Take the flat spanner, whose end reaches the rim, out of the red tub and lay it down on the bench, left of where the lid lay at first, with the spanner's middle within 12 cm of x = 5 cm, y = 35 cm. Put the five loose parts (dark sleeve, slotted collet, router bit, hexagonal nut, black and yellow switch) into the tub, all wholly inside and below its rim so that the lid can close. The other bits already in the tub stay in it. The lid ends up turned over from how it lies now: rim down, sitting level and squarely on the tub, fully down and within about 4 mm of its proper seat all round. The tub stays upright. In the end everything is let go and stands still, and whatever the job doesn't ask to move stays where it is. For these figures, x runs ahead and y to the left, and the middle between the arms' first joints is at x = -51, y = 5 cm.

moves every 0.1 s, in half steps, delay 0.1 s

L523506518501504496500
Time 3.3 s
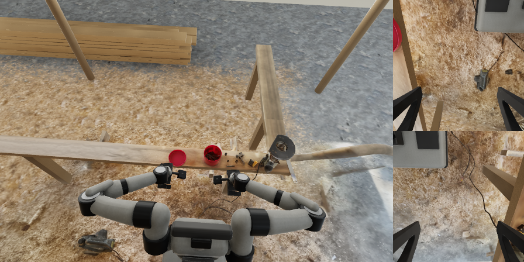C558 R554796346499600499503501600089e608708292 L464795355499600502496502400089e409709304

L543512532499508492500
L558514540502510490500
L559514536499510492460
L559516536499510492460e529524545
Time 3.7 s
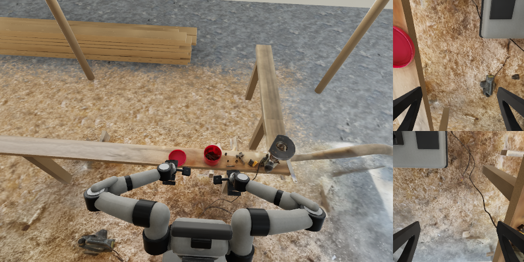C558 R554796346499600499503501600089e608708292 L474797362504600504491504400075e412714310

L559514538500512490460e530520541
L558510540502512490467
L560512540502510490484
L558512542502510490495
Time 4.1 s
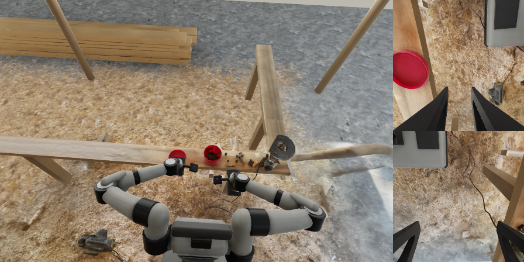C558 R554796346499600499503501600089e608708292 L486800371511599505484507402021e417719318

L559516538499510492500
L557518538499510492500
L559514538499510492500
L557514536499510492500
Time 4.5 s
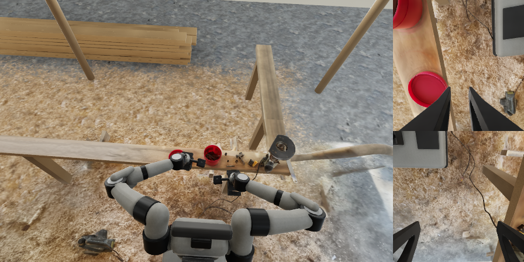C558 R554796346499600499503501600089e608708292 L497802379518598506478510403021e424726324

L557516538499512492500
L557516536499512492500
L557516536499510492500
L559514536500510490500
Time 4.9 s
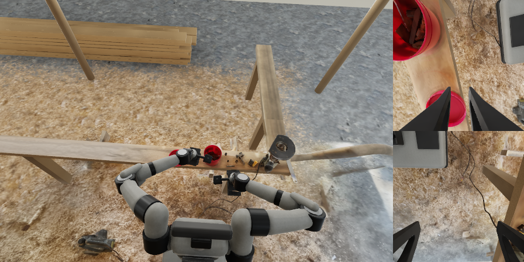C558 R554796346499600499503501600089e608708292 L509805388524597506472513405021e432732330

L557514536499510492500
L555516535499512492500
L557516536499512492500
L554514531499510492500
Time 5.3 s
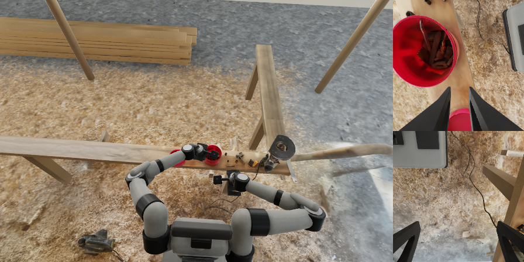C558 R554796346499600499503501600089e608708292 L520807397531595505466517408021e441736334

L534510516499506496500
L526510512498506498500
L522510516498506498500
L524510516498504498500
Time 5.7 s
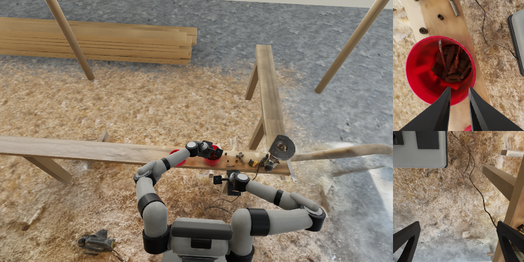C558 R554796346499600499503501600089e608708292 L527808401535594505463519409021e448739336

L521508510498504498500
L515508507498504498500
L509508508
L505508507498504500500
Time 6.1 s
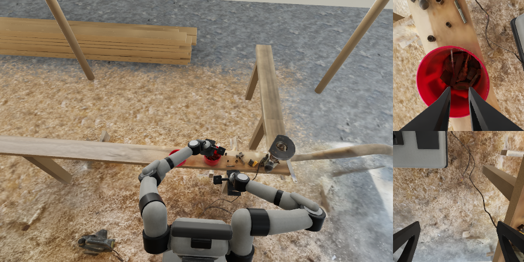C558 R554796346499600499503501600089e608708292 L531809403537593505462520410021e452740337

L508506503
L506506503
L504506503
L503506505498502500500
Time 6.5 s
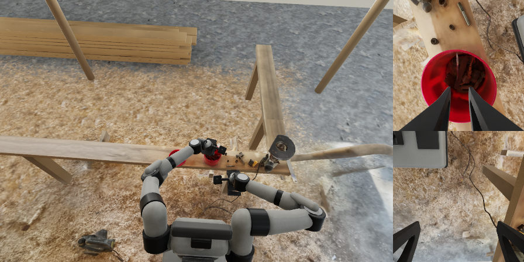C558 R554796346499600499503501600089e608708292 L534809405538592504460520410021e455741337

L500506502
L496506497
L494506497
L494506497
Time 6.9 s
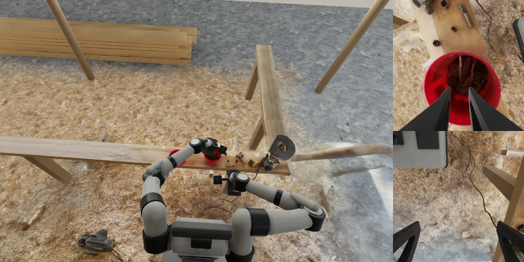C558 R554796346499600499503501600089e608708292 L534809405539592504460521411021e456741338

L494506497
L494506497
L494504497
L496504499
L496502499
hold
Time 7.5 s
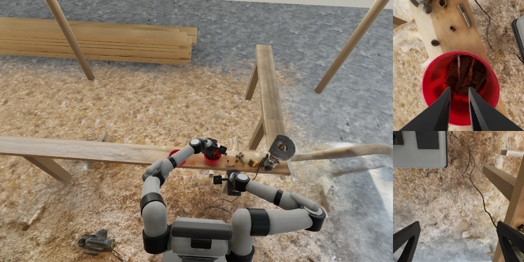C558 R554796346499600499503501600089e608708292 L534810405538592503460520411021e457742338

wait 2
L510522502
L520548503
L528564501
L535558500
